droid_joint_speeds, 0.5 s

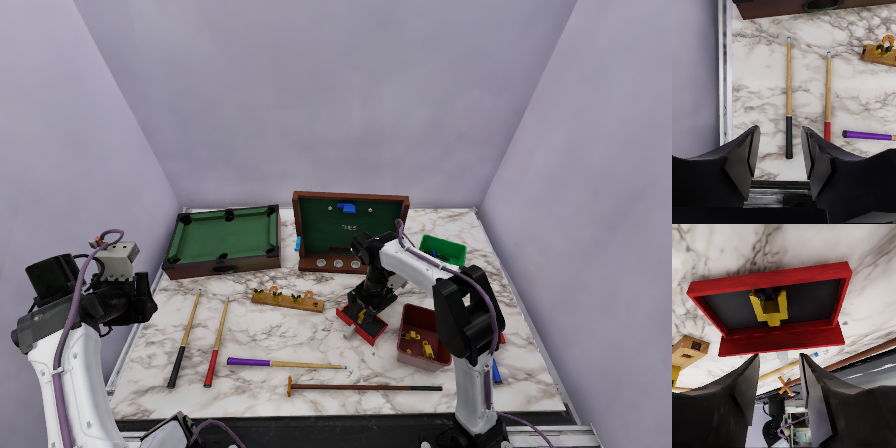R joints 28 117 91 -68 -8 77, 292 -84 57, -14 9 -99, -76 -65 5, 43. L joints 35 61 66 -55 24 25, 240 410 223, 70 2 -71, 3 -100 0, 41. Camera -96 -5 840, 68 -2 -73, -2 -100 1

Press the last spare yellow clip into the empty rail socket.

[-0.03, 0.03, -0.03, 0.01, 0.00, 0.00, 0.51, 0.00, 0.00, 0.00, 0.00, 0.00, 0.00, 0.53]
